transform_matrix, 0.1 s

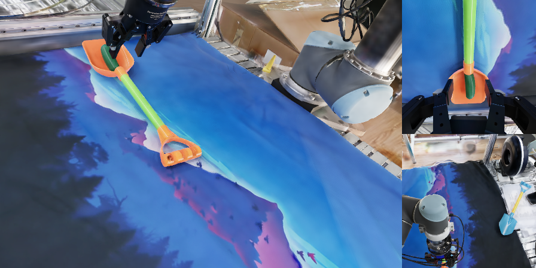R 435 -226 83, -4 -34 -94, 99 -12 0, 54. Camera 837 286 430, -66 -44 -62, -70 66 27
matrix: 0.115 0.992 -0.044 0.435 0.933 -0.123 -0.337 -0.226 -0.340 -0.002 -0.940 0.083; gripper: 0.054

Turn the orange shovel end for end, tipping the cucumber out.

matrix: 0.138 0.989 -0.045 0.441 0.929 -0.145 -0.340 -0.190 -0.343 0.005 -0.939 0.065
